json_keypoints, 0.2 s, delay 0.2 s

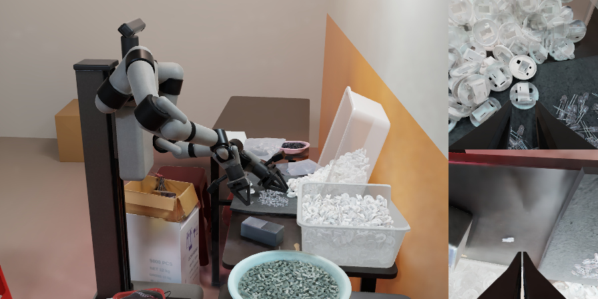R 400 -166 61, 40 -17 -90, 3 98 -18, 1. L 528 14 35, 81 -23 -55, -25 -97 4, 23. Camera 471 -1757 830, -9 94 -34, 100 9 0
{"right": {"points": [351.8, -145.3, 169.5, 399.2, -176.7, 63.3, 399.9, -155.6, 59.5]}, "left": {"points": [431.5, 41.2, 100.9, 523.1, -6.7, 36.2, 533.6, 34.6, 34.6]}}

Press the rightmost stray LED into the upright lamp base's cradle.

{"right": {"points": [347.2, -146.3, 174.5, 398.6, -178.5, 70.5, 397.7, -159.0, 65.9]}, "left": {"points": [431.3, 41.3, 100.5, 522.5, -7.1, 35.6, 533.4, 35.5, 34.0]}}
